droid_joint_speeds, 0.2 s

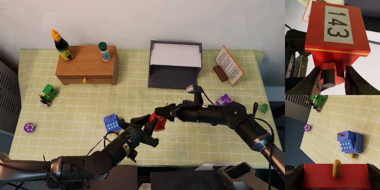R joints 22 65 -39 69 44 -30, 201 -42 246, 21 84 -51, 31 -55 -78, 58. L joints -87 65 -39 75 39 64, 163 0 264, 68 -61 -41, 52 79 -33, 22. Camera -13 19 861, 40 2 -91, 2 -100 -1

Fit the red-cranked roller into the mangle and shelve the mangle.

[0.01, 0.00, 0.00, 0.00, -0.01, -0.01, 0.83, -0.02, -0.01, -0.01, -0.02, 0.02, 0.03, 1.00]
